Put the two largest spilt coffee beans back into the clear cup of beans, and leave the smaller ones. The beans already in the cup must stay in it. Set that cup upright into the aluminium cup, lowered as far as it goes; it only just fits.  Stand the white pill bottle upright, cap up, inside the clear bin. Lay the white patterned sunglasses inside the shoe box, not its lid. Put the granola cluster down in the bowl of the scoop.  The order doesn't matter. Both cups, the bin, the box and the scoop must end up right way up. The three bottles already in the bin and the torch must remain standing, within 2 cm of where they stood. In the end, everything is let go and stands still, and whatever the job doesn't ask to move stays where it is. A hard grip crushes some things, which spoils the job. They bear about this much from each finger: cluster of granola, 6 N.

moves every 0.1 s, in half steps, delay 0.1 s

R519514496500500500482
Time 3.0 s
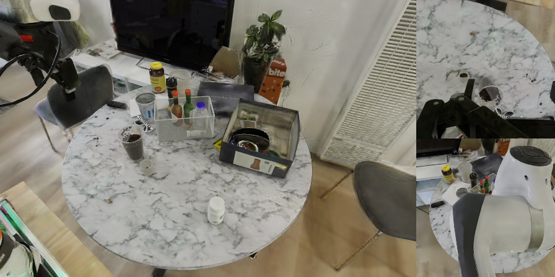C545 R410579363487599502412488546088e359504258

R539528491500498498482
R561546486500498498485
R578556482501496496495
R587562480501494496500
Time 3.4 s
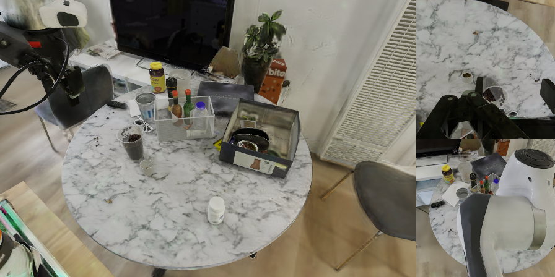C545 R414583362488599502412488546070e360504259

R565546485500494498500
R565546485499494498500
R570548484499494496500
R580554482499492494500
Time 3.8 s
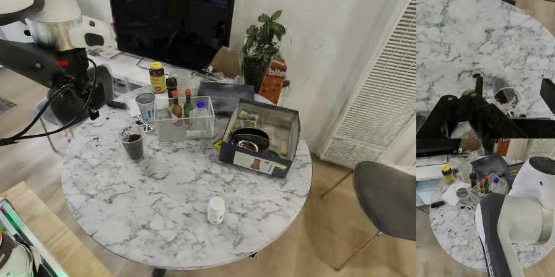C545 R424590360488599502411488545070e362501263

R570546484501494496500
R572548482501494496500
R577550481501494496500
R583556479499492496500
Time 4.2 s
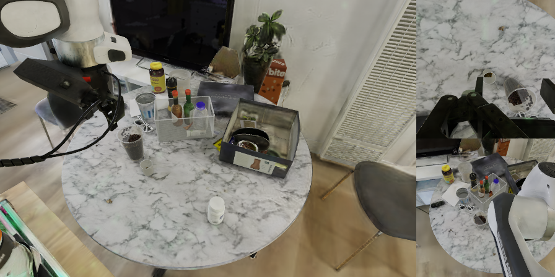C545 R433597358490599502411490544070e366498268

R568548482499494496500
R570550482499492496500
R574552483499492496500
R583554481499492496500
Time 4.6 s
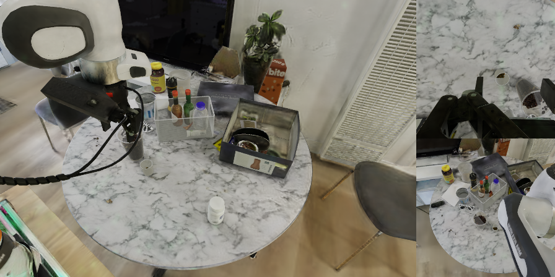C545 R443605356491600502410491542070e371496274

R572546482499494496500
R576546483499494496500
R582546485499492496500
R591550483499492496500
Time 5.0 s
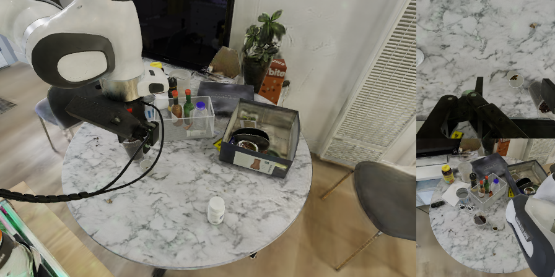C545 R452612353492600502409492540070e376494280

R580542484497492495500
R582546485497492495500
R584548485497492495500
R591552483497492495500
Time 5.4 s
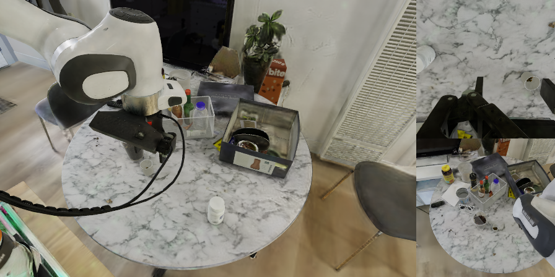C545 R461619351494600502408494538070e384493288

R578544484499494498500
R579546486499494498500
R581548489501494496500
R589552489501494496500
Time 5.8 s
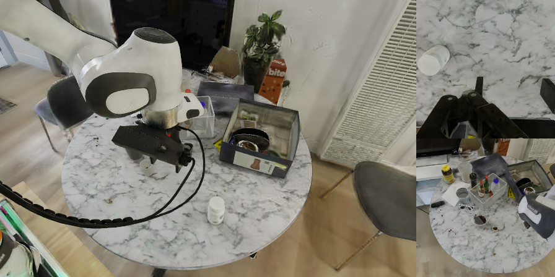C545 R471626348496600500407496536070e391494296

R575544489
R579548488
R583550489500494498500
R592554487501494496500
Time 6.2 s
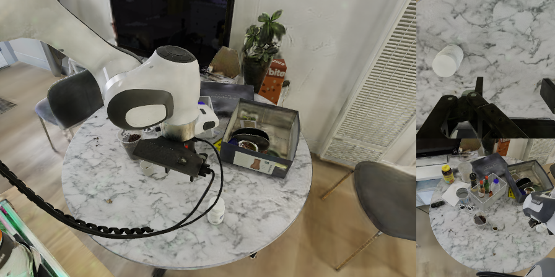C545 R481633346496600500406497534070e399496305

R579546488501494496500
R581550489501494496500
R581550489501494496500
R581548489501496496500
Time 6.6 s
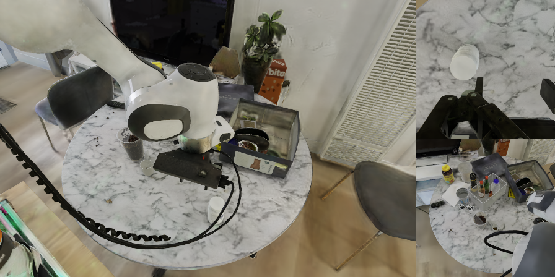C545 R491641344498600499405498532070e407500313

R576544492
R556532497
R549526502502496499500
R545522503503496497500
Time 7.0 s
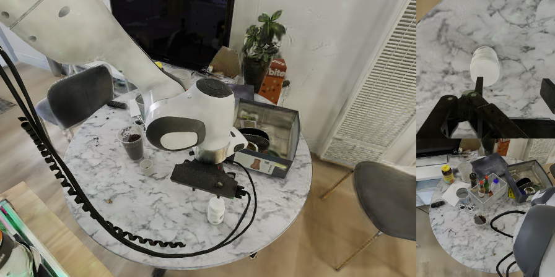C545 R499647342498600498405499532070e414504319

R543518502503496497500
R539516501503496497500
R534514502
R530512503
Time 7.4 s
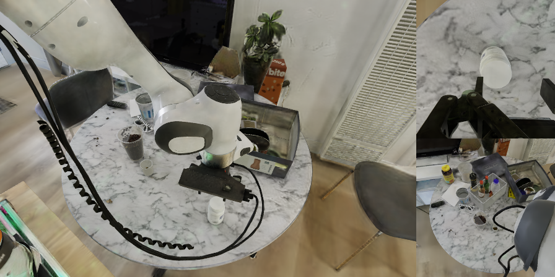C545 R503650341499600498405500531070e418507321

R530512503
R530512503
R528510503
R522506503
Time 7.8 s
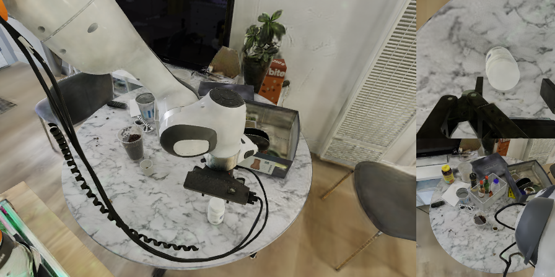C545 R505652340499600498405500530070e420509323

R517502504
R515500506505498497500
R513498507505498497500
R513498507505498497500
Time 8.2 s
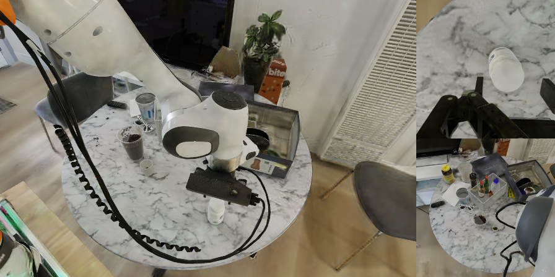C545 R507652340499600498405500530070e421510323

R509498504
R508498502
hold
hold
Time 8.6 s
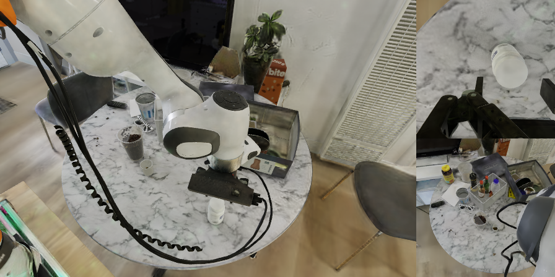C545 R508652341500600500404500530070e421510323

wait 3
R493508502
R489514503
R489530503
R489538502
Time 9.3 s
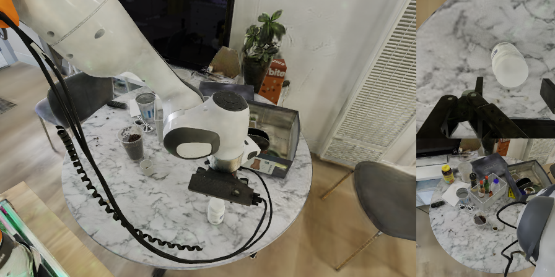C545 R508653342500600500404500530070e422510323

R490540498
R493536494
R495524495
R497518497
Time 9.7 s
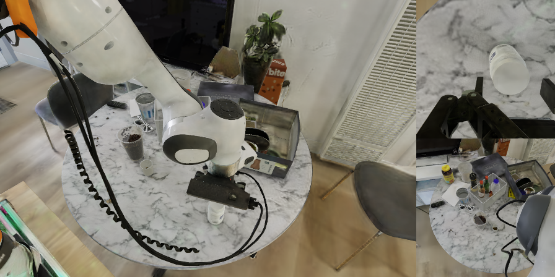C545 R507659342500600500404500530070e424513325

R498514500
R498514500
R500516500
R500518498
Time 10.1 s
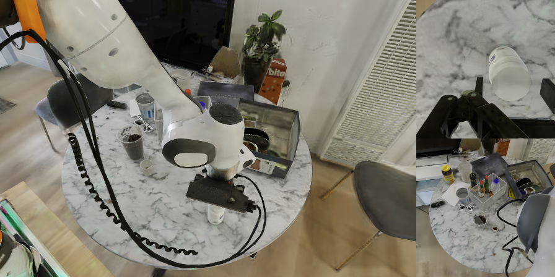C545 R506661342500600500405500530070e425514326

R500514498
R502508500
R502504500
hold
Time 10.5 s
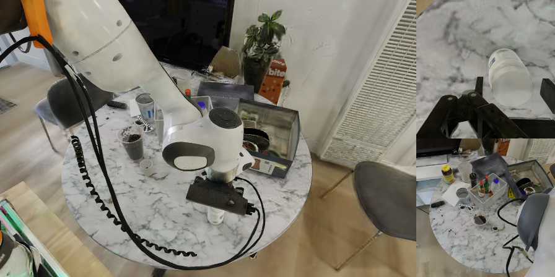C545 R506663341500600499405500530070e426515327

hold
hold
hold
R500498500500500500460
R500498500500500500460
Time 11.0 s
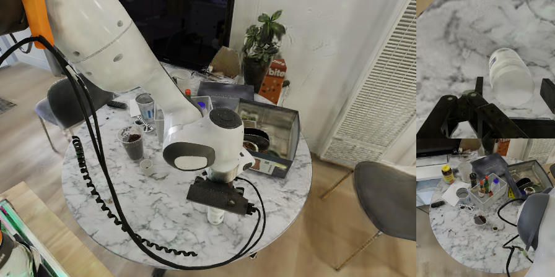C545 R507664342500600500404501530068e426515327

R498498500500500500460
R498500500500500500460
R498500500500500500460
R498500500500500502460
